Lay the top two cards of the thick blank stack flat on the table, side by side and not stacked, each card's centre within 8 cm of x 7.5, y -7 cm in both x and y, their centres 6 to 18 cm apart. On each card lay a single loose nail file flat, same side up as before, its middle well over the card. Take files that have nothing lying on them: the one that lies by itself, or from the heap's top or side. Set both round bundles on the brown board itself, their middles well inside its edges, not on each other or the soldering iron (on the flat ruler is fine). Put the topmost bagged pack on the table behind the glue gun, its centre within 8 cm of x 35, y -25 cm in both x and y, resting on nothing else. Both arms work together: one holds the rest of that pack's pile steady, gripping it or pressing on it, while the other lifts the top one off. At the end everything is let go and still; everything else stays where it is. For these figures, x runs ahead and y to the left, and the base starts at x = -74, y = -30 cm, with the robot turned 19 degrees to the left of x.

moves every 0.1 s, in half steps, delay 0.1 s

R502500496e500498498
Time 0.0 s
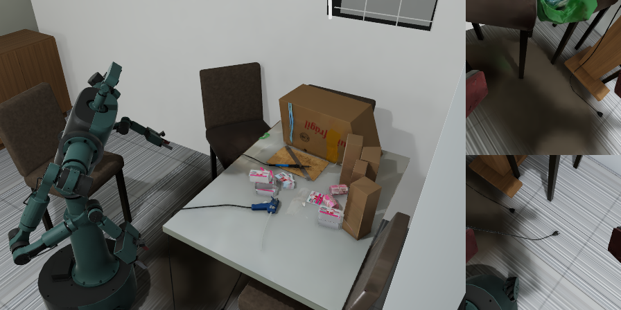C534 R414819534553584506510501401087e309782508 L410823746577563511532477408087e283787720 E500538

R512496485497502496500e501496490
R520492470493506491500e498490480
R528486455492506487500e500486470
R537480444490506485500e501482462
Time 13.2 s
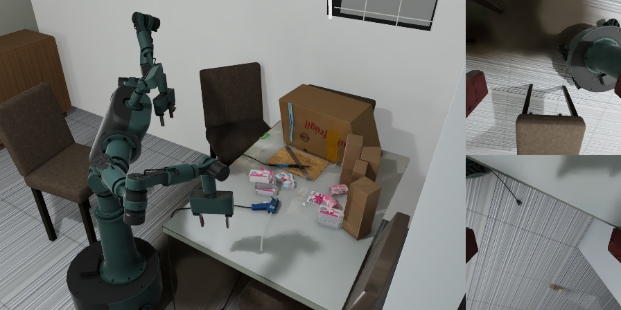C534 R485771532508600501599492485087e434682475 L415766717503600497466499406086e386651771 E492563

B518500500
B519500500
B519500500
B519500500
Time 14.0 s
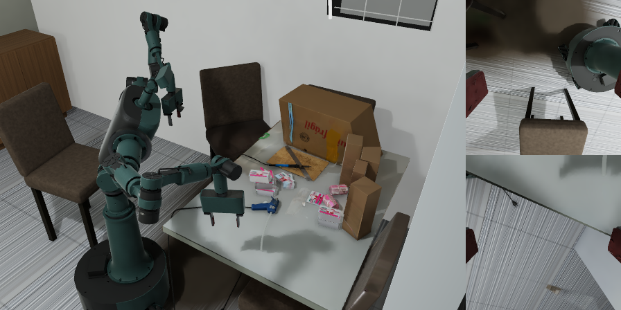C534 R495771533508600501599492485087e444682476 L425766718503600497466499406086e396651772 E492563

B519500500
B519500500
B519500500
B519500500
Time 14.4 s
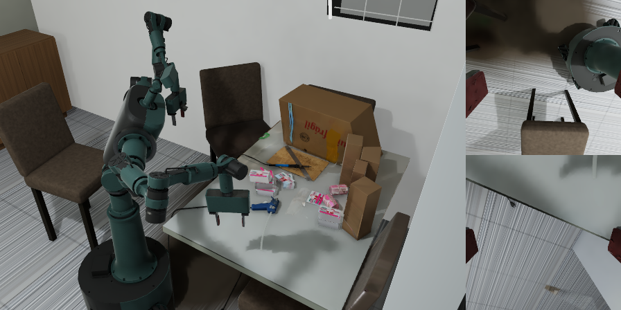C534 R499771533508600501599492485087e449682477 L430766718503600497466499406086e401651772 E492563

B519500500
B519500500
B518500500
B518500500
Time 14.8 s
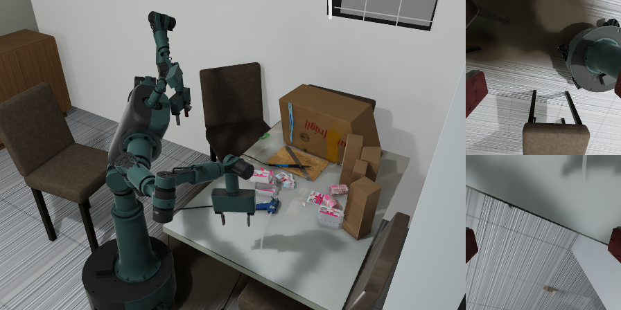C534 R505771534508600501599492485087e454682477 L435766719503600497466499406086e406651773 E492563

B518500500
B518500500
B519500500
B519500500
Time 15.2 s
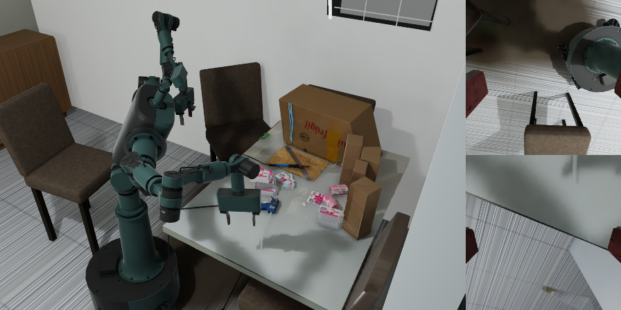C534 R510771534508600501599492485087e459682478 L440766720503600497466499406086e411651774 E492563

B519500500
B519500500
B519500500
B518500500
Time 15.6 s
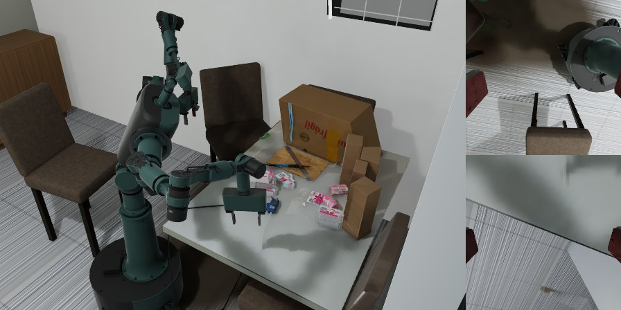C534 R515771535508600501599492485087e464682479 L445766720503600497466499406086e416651774 E492563

B518500500
B518500500
B519500500
B517504498
